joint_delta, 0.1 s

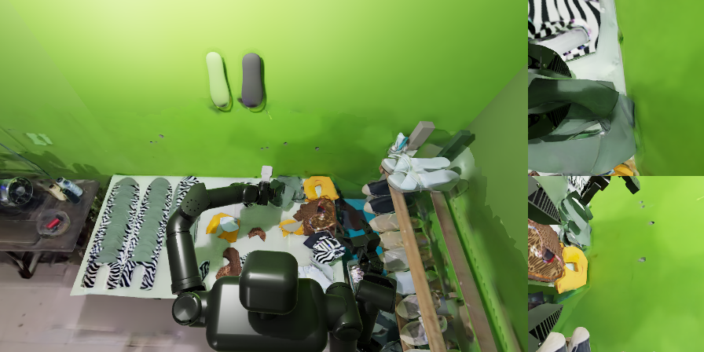R joints 23 -8 -46 -161 -26 62 37, 370 -328 233, 93 26 -26, 27 -96 -1, 94. L joints 79 162 61 -84 147 14 44, 577 -7 68, 47 -17 -87, -18 -98 9, 34. Camera -91 15 1328, 52 1 -85, 3 -100 1

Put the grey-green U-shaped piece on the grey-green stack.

L534577510614521503501496
